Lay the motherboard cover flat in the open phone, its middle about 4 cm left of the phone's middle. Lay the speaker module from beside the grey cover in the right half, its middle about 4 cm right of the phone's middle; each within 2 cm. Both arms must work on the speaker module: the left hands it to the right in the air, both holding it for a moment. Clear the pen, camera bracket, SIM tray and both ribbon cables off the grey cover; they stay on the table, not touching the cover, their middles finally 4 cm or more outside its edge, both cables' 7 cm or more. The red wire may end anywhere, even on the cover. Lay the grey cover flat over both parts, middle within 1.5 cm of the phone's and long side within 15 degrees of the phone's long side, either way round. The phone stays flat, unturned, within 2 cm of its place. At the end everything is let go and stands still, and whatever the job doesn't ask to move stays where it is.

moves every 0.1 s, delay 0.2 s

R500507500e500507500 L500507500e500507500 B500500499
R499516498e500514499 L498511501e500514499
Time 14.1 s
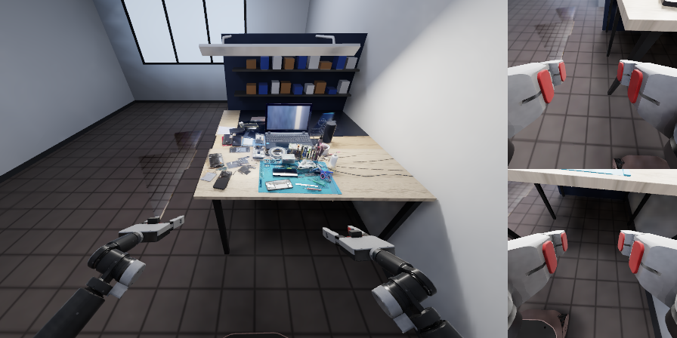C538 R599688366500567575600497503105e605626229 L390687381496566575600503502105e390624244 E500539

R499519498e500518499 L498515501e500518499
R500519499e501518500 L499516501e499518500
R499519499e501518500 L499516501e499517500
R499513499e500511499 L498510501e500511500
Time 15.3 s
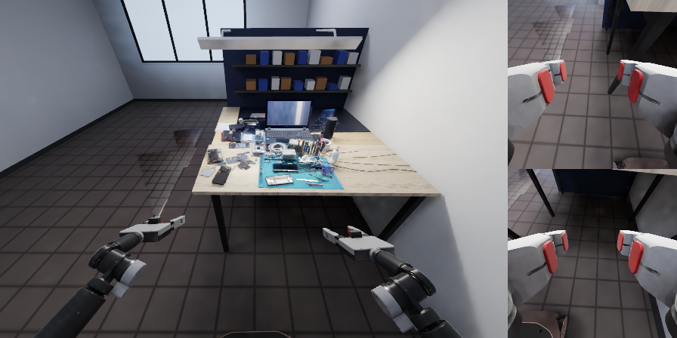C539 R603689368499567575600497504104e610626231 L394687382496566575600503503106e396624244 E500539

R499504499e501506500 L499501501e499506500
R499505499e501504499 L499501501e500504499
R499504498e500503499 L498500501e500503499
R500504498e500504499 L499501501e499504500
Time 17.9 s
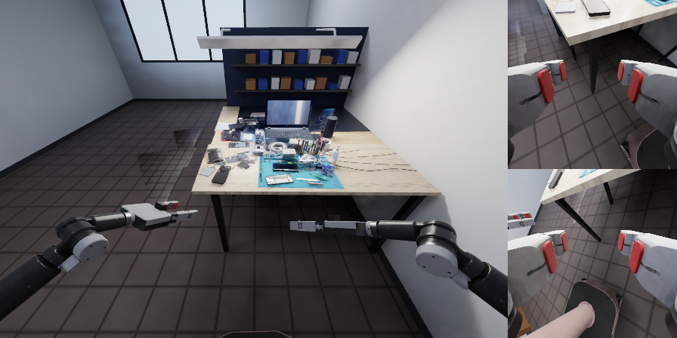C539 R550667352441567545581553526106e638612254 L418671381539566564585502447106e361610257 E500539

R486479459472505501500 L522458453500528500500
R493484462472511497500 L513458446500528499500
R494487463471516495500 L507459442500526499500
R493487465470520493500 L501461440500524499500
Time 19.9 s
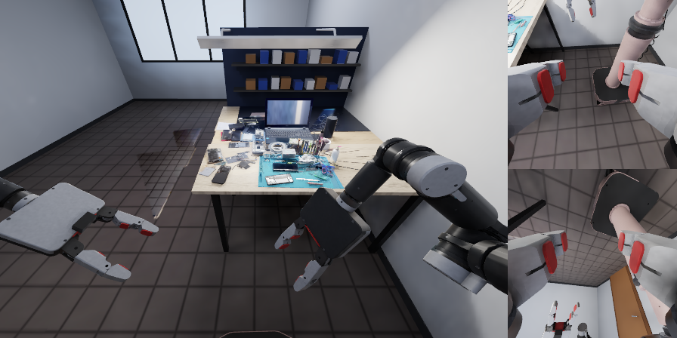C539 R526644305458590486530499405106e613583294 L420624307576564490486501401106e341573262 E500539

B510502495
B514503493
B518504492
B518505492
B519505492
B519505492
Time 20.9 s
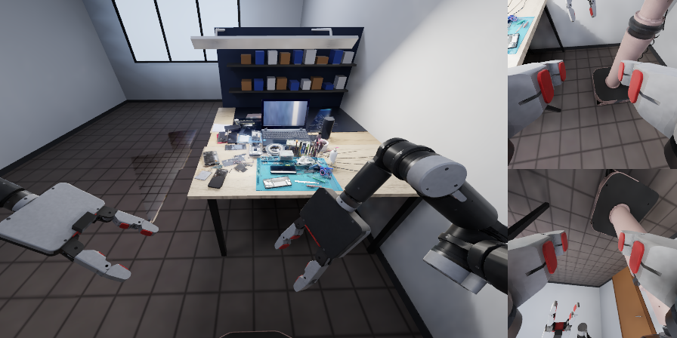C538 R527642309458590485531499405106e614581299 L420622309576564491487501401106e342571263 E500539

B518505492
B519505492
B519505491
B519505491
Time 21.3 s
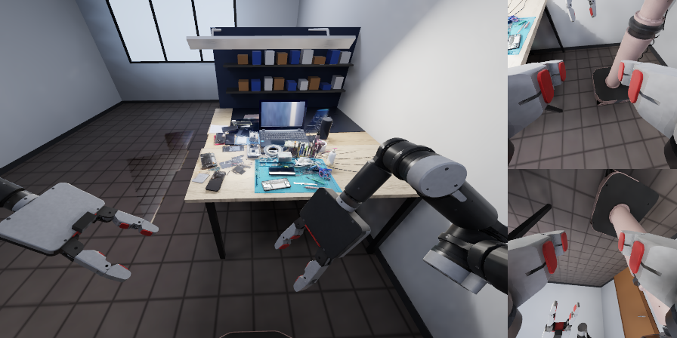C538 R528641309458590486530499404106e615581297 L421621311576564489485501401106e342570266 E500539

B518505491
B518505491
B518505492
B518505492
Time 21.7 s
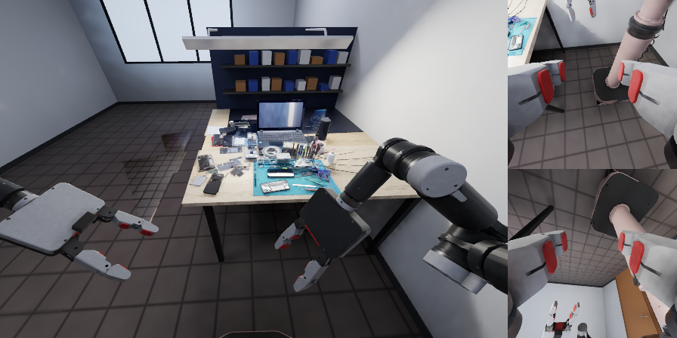C539 R531639308458590485531499405106e618578298 L424618308576564491487501401106e346568262 E500539

B519505492
B519505491
B519504491
B518505491
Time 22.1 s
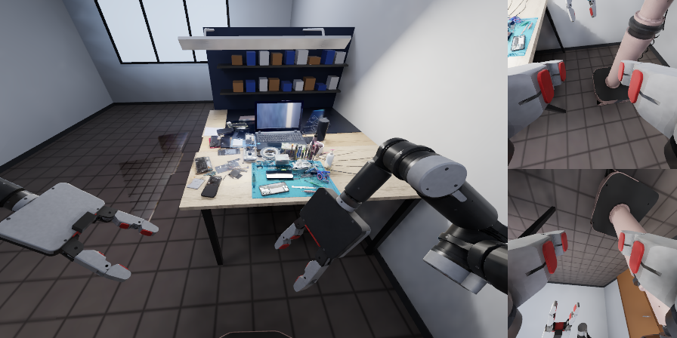C539 R526642307458590486530499405106e613581296 L420621309576564490485501401106e341571264 E500539

B518505491
B518505492
B518505492
B518505491
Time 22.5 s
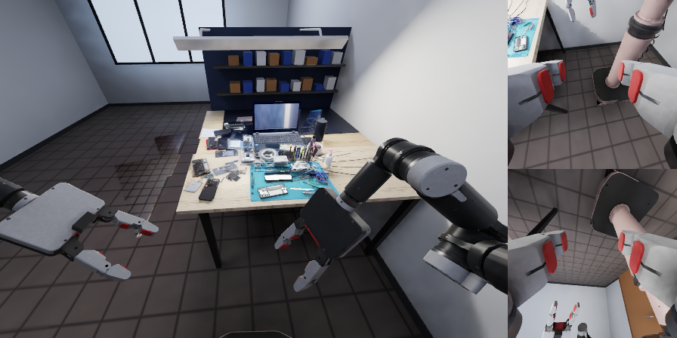C538 R527641310458590485532499405106e614581300 L420621310576564491487501401106e343571263 E500539

B518505491
B519505491
B519505491
B519505492
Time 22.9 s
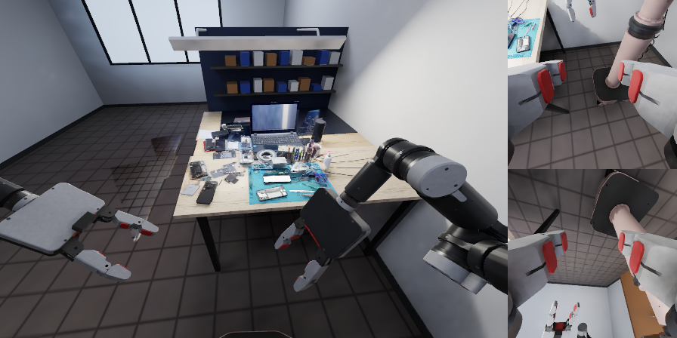C539 R527641308458590485531499405106e614580298 L421621309576564491487501401106e342570262 E500539

B518505492
B518505492
B518505491
B518505491
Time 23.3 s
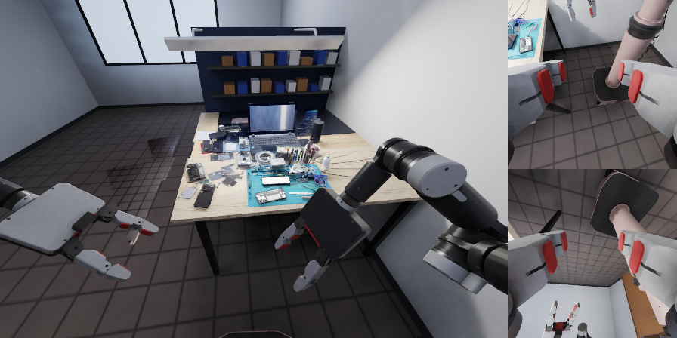C538 R526639310458590486531499405106e613578300 L420619311576564490486501401106e341568265 E500539

B518505491
B518505491
B519505492
B519505492
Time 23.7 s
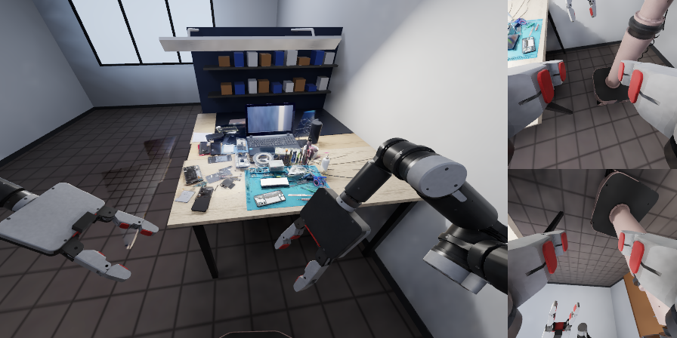C539 R522643307458590486531499405106e609583296 L416623308576564490486501401106e337572261 E500539

B519505491
B518505491
B518505491
B518505491
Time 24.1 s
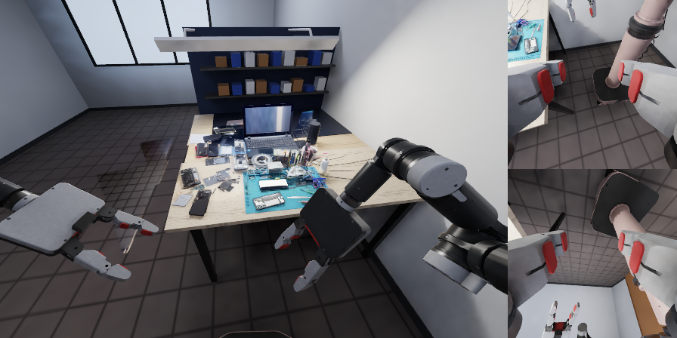C538 R528643309458590486530499405106e615582298 L421622310576564490486501401106e342572264 E500539

B518505492
B518505492
B518505492
B518505492
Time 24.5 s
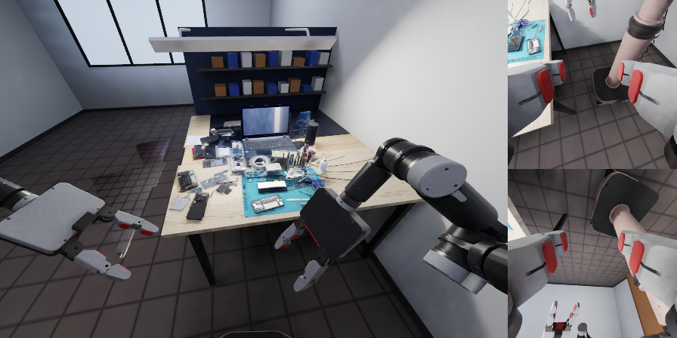C538 R527639310458590486531499405106e614578299 L420619311576564490486501401106e341568265 E500539

B519505491
B519505491
B519505491
B518505491
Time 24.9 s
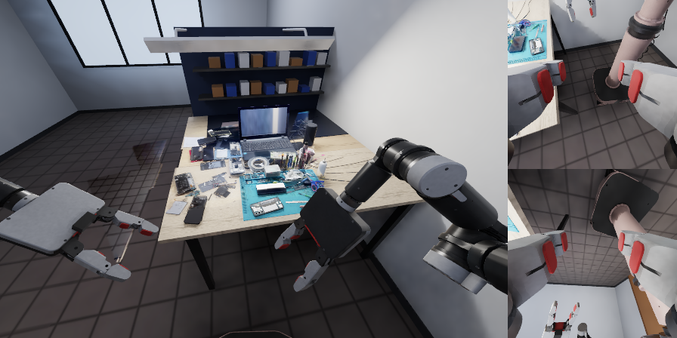C539 R527644307458590486531499405106e614583296 L420623308576564490486501401106e342573261 E500539

B518505491
B518505492
B518505492
B518505491
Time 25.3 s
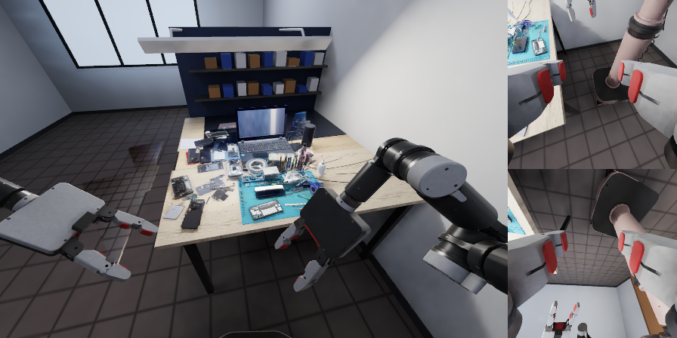C538 R533642310458590485532499405106e620581300 L426621309576564492488501401106e349571262 E500539

B518505491
B518505491
B518505491
B518505492
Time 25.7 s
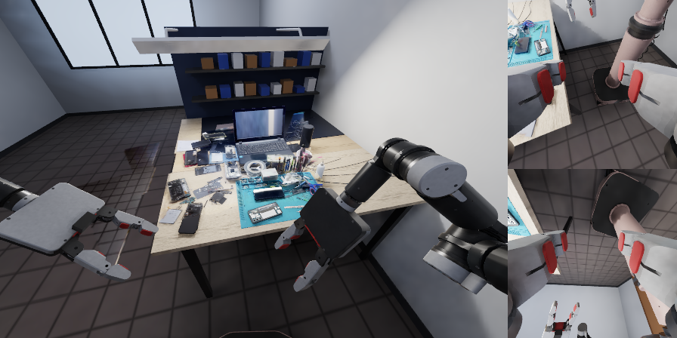C538 R527637310458590486531499405106e614576299 L420617311576564490486501401106e342566265 E500539

B519505492
B519505492
B519505491
B518505491
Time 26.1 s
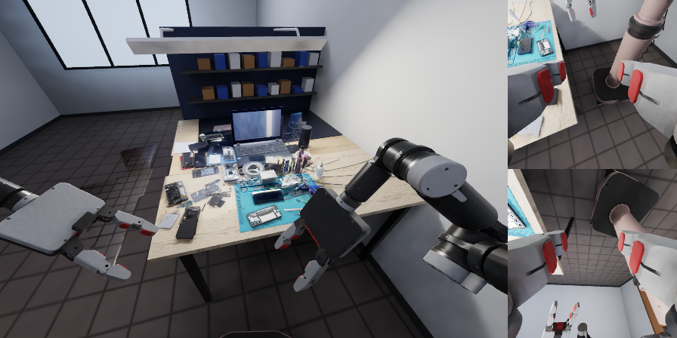C539 R529641308458590486530499405106e616580297 L422621309576564490486501401106e344570263 E500539

B518504491
B518504491
B518504492
B519504492
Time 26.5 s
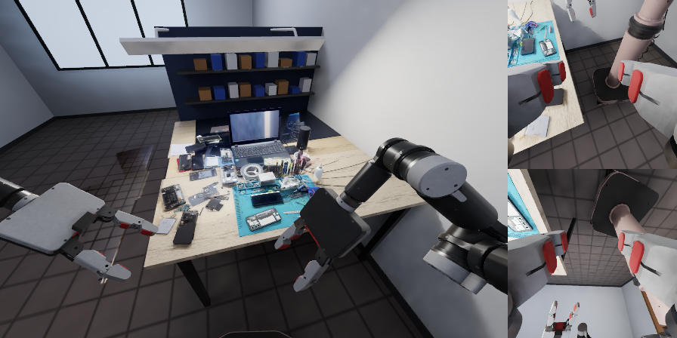C539 R529642310458590485532499405106e616581300 L422622309576564491488501401106e345571262 E500539

B519504492
B519504492
B519503491
B519503491
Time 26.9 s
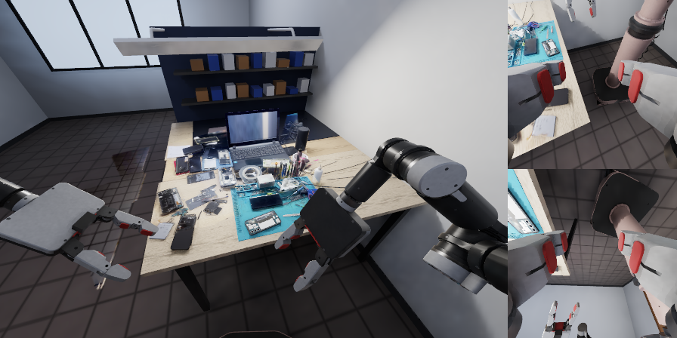C539 R528643310458590486531499405106e615582299 L421623311576564490486501401106e342572265 E500539

B518503491
B518503491
B518503491
B519503491
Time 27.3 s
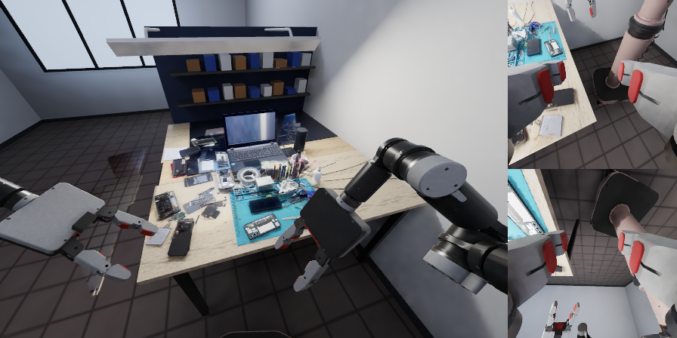C539 R526640309458590486531499405106e613580298 L419620309576564490486501401106e341569263 E500539

B519503492
B519503492
B519503492
B519503492
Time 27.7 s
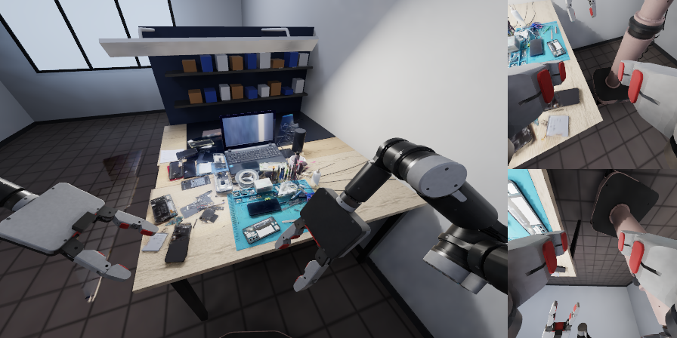C539 R528643303458590486531499405106e615582292 L421623304576564490486501401106e343572257 E500539

B519503491
B519503491
B519503491
B519503491
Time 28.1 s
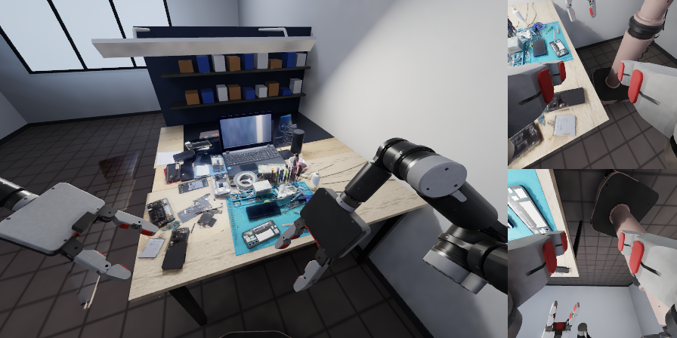C538 R528641309458590486530499405106e615580298 L421621311576564490486501401106e343570265 E500539

B519503492
B519503492
B519503492
B518503491
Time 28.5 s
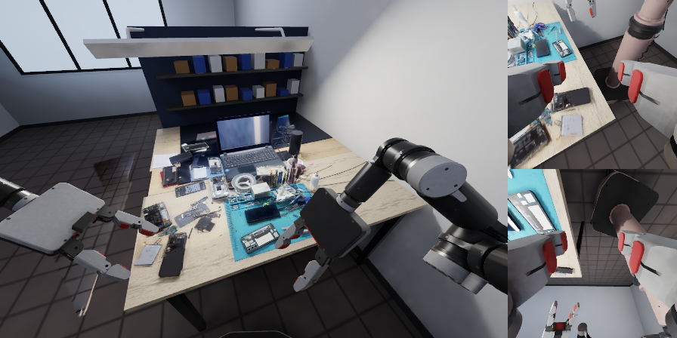C538 R527641311458590485532499405106e614580301 L420620311576564491487501401106e342570263 E500539

B518503491
B518503491
B519503491
B519503492
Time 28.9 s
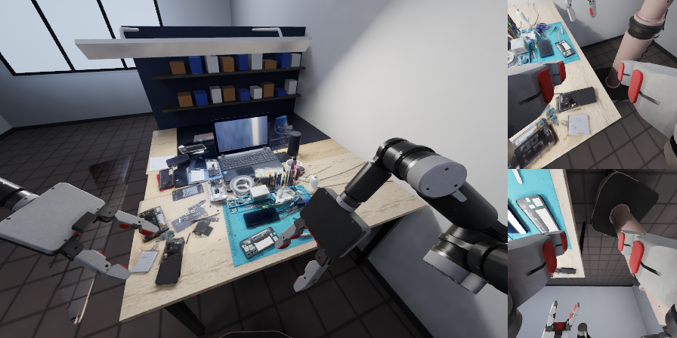C538 R527639310458590485532499405106e614579300 L420619310576564491487501401106e342569262 E500539

B519503492
B519503491
B519503491
B519503491
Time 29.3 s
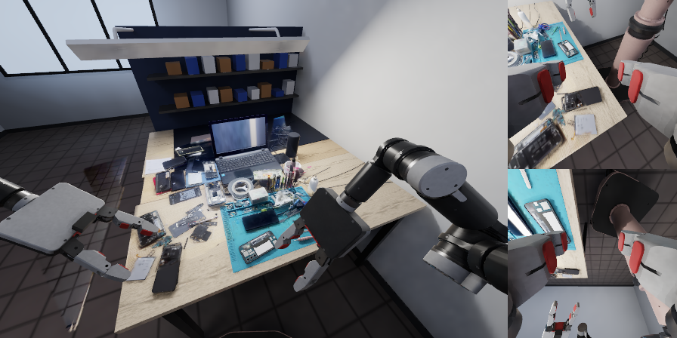C538 R528644305458590485531499405106e615583294 L421623305576564491487501401106e343573258 E500539

B519503491
B519503492
B519503492
B519503492
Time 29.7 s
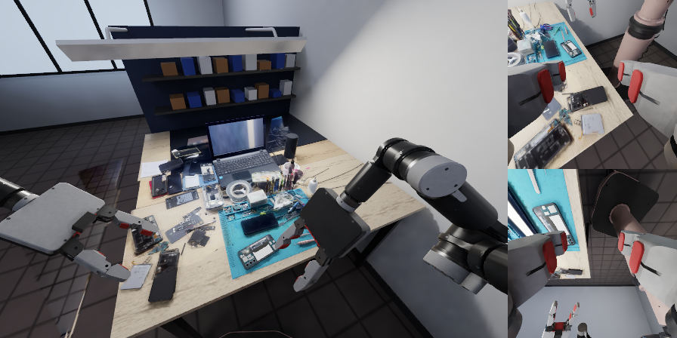C538 R526638309458590486531499405106e613577298 L419618310576564490486501401106e340567263 E500539

B519503492
B519503491
B519503491
B519503491
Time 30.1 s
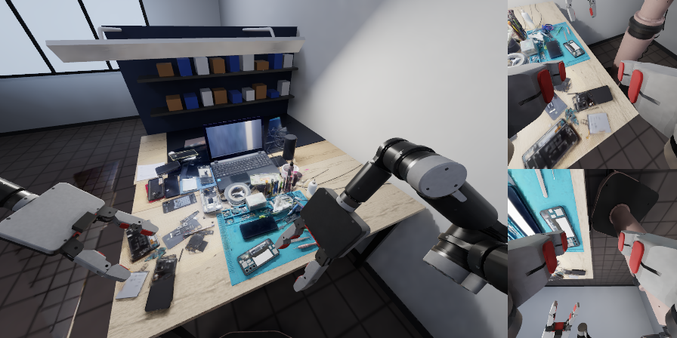C539 R529641311458590485531499405106e616580301 L423621312576564491487501401106e344570265 E500539

B519503491
B519503492
B519503492
B519503492
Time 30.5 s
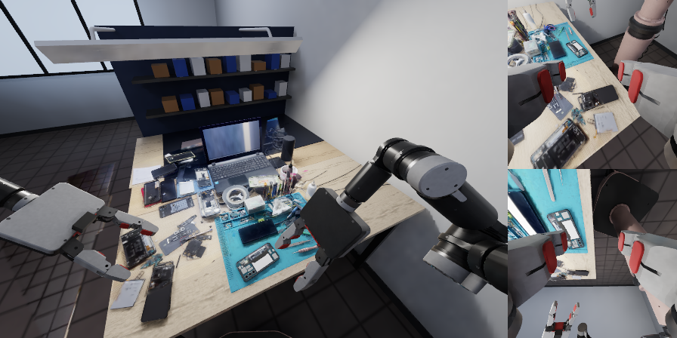C539 R527640309458590485533499405106e614580299 L421620308576564492488501401106e343569260 E500539

B518503492
B518503491
B518503491
B519503491
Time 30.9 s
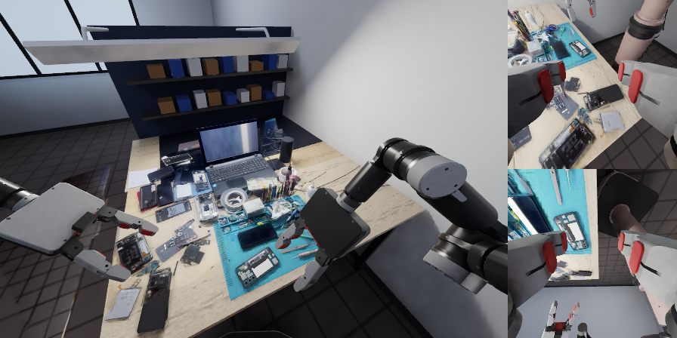C538 R530646306458590485531499405106e617585296 L423626307576564491487501401106e345575260 E500539

B519503491
B519503491
B519503491
B519503492
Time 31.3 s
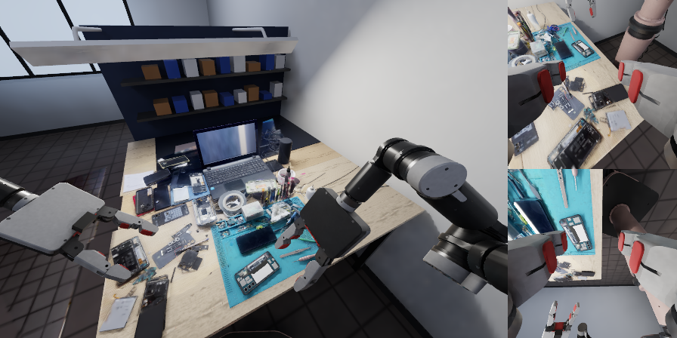C538 R528639309458590485532499405106e615578300 L421618309576564491487501401106e343568262 E500539

B519503492
B519503492
B519503492
B519503491
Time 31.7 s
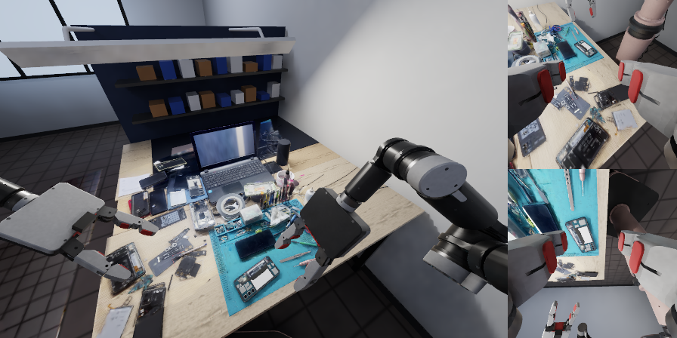C539 R524644310458590485531499405106e611583299 L417624310576564491486501401106e339573264 E500539

B519503491
B519503491
B519503491
B514502494
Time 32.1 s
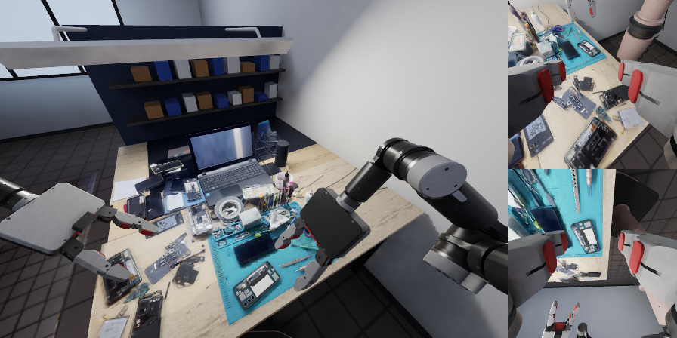C539 R528643304458590485532499405106e615582294 L421622304576564491487501401106e343572257 E500539

B509501496
hold
hold
hold
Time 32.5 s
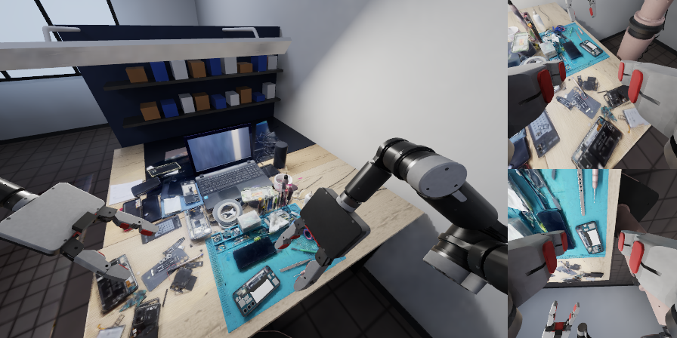C538 R525638307458590485531499405106e612578297 L418618308576564491486501401106e340568261 E500539

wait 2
L503505500501499498494
L505510500501497497494
L508520499500493495487
L512528499500490492485
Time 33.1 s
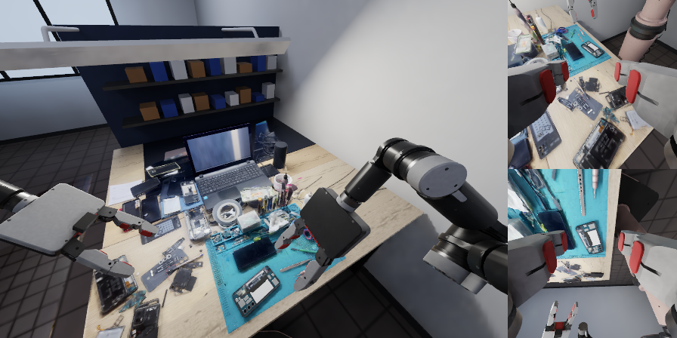C538 R525638307458590485531499405106e612578297 L419619308577563493488503401098e339569258 E500539

L516541496500487489478
L520551495500483487474
L522555493500482486473
L523553494501482485478
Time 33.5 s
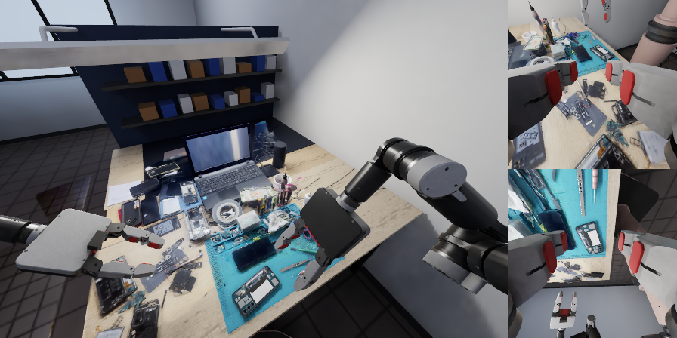C538 R525638307458590485531499405106e612578297 L426632309586551508506506400058e339581242 E500539

L519542496500486488496
L517533497500489490484
L512522499500492493495
L507513499499495496500
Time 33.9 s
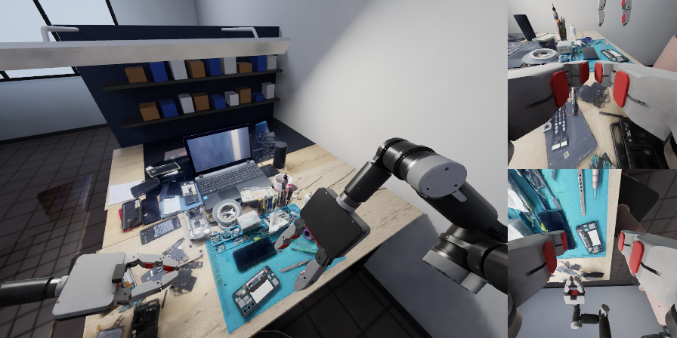C538 R525638307458590485531499405106e612578297 L435652308589533530530505405017e350602222 E500539

L503506500500498498500
L501502500
hold
hold
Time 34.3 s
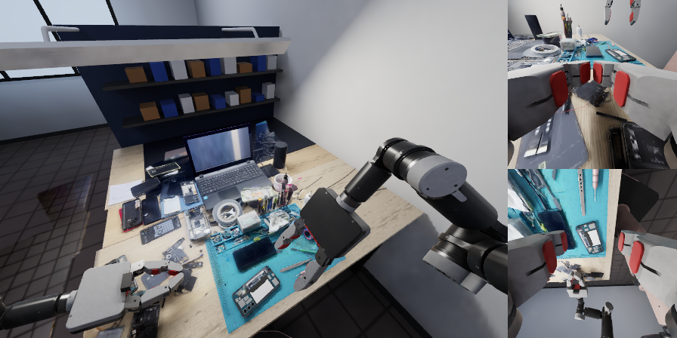C538 R525638307458590485531499405106e612578297 L437657308589529535536503407012e356607217 E500539

hold
hold
hold
hold
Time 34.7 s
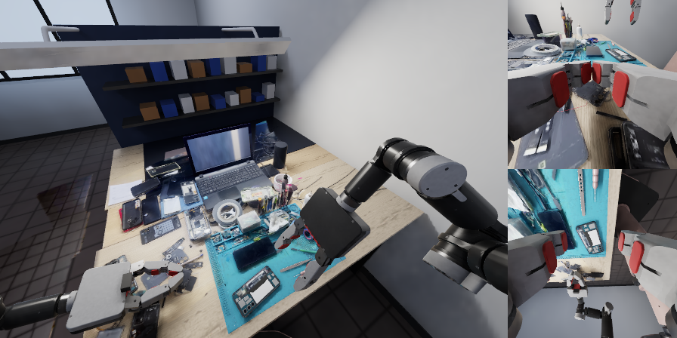C538 R525638307458590485531499405106e612578297 L437658308589529535536503407012e356607218 E500539

hold
L500504499500502500500
L501507498500504500500
L500511499500505500500
L500514499500506500500
L500511500499503500500
L501507502
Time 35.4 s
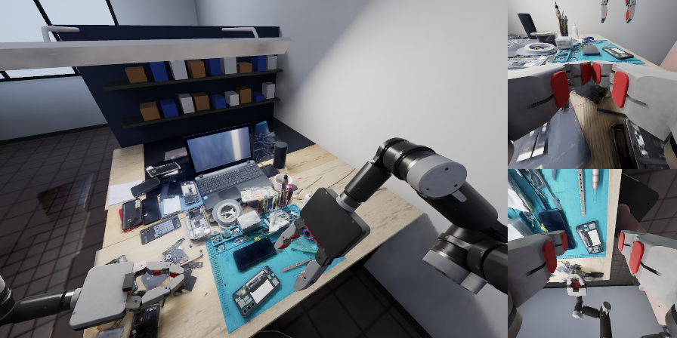C538 R525638307458590485531499405106e612578297 L437661307591528530530503405012e356608223 E500539

L500506500
L500505500
L500503500
hold
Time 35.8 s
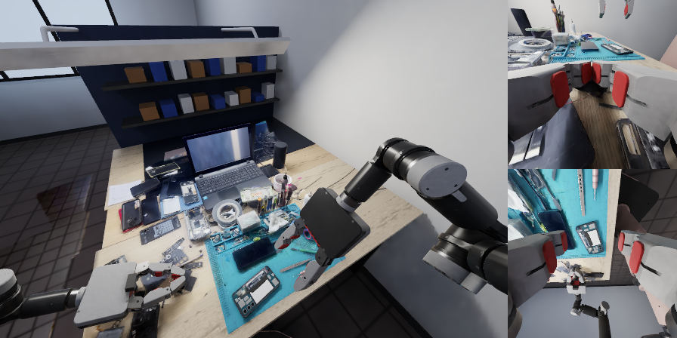C538 R525638307458590485531499405106e612578297 L437664307592529528529502404012e356608227 E500539

hold
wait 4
L500502500
L501501499501499500500
L501500498501498499500
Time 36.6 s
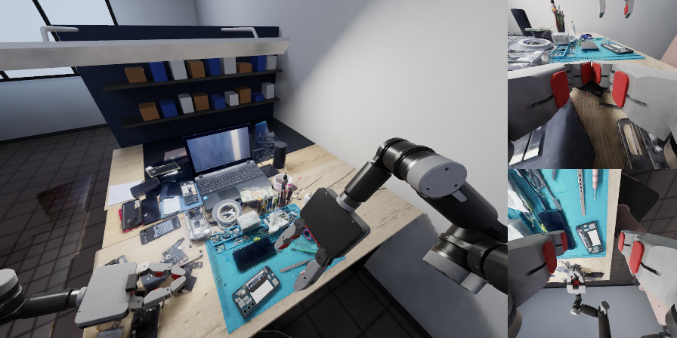C538 R525638307458590485531499405106e612578297 L438664307592528528529503404012e357609227 E500539

L502500495500495499500
L504500492500492500500
L505500489500490500500
L506501486499489500500
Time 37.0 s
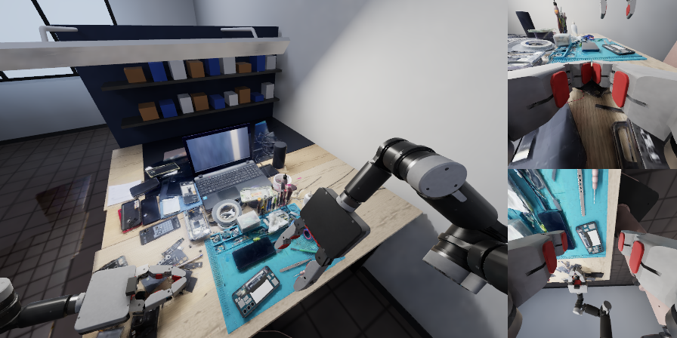C538 R525638307458590485531499405106e612578297 L439664306590527533534504406012e359609220 E500539

L506500486499488500500
L506501485500487500500
L507500485500488500500
L507499486499489499500
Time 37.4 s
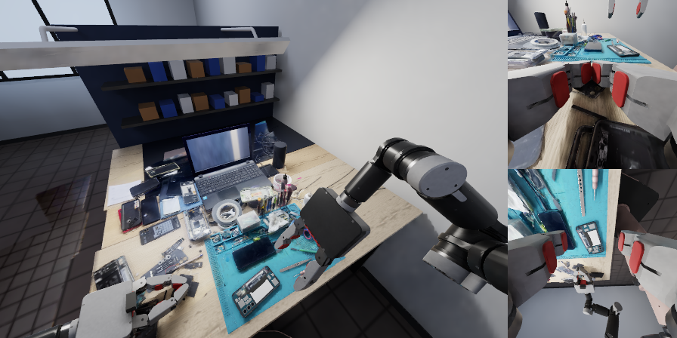C538 R525638307458590485531499405106e612578297 L441664301583528548549503413012e367609201 E500539

L505501488499490499500
L504500491500491500500
L503500494500494500500
L502500495499497499500
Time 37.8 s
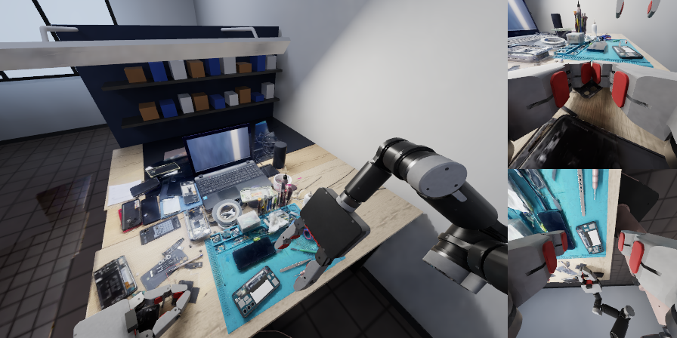C538 R525638307458590485531499405106e612578297 L444664296574528561563503422012e379605185 E500539

L501495498
L500490500
L500486511
L501484521501499500500
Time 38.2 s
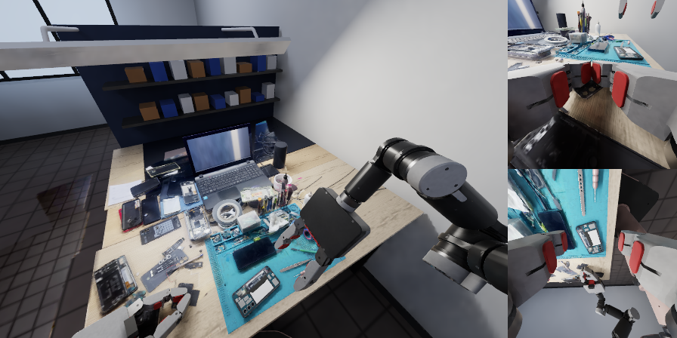C538 R525638307458590485531499405106e612578297 L444663295572528564566502425012e384603181 E500539

L501489535
L501493546
L501494543
L502495537
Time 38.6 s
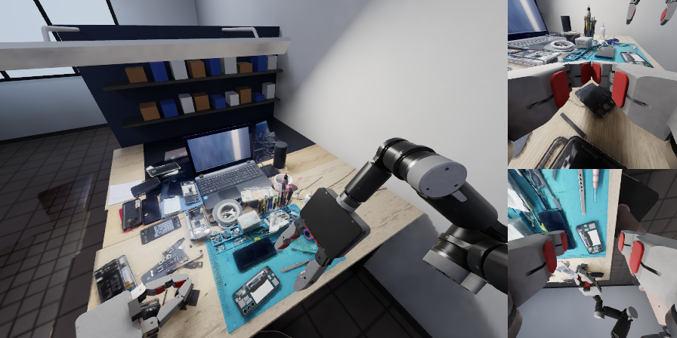C538 R525638307458590485531499405106e612578297 L444659306571528565567502426012e382605185 E500539

L502497525500499500500
L501497515
L501498507
hold
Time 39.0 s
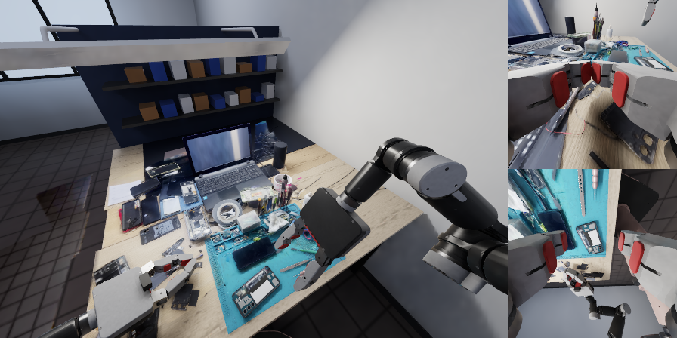C538 R525638307458590485531499405106e612578297 L444658319570528565568502426012e378612195 E500539

hold
hold
L499503500
L499507500
L499511500
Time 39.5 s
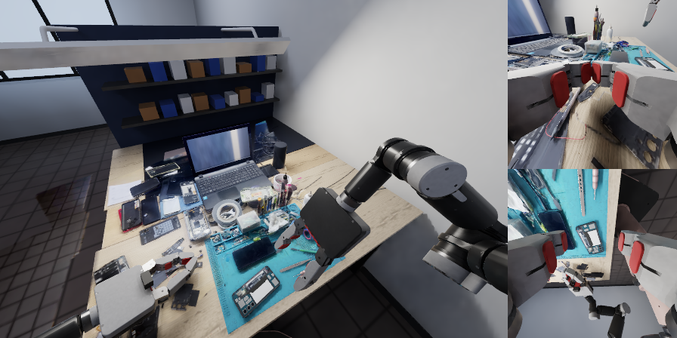C538 R525638307458590485531499405106e612578297 L444658320570528565568502426012e378612196 E500539

L499513501500501501500
L499510501
L500507500
L500505500
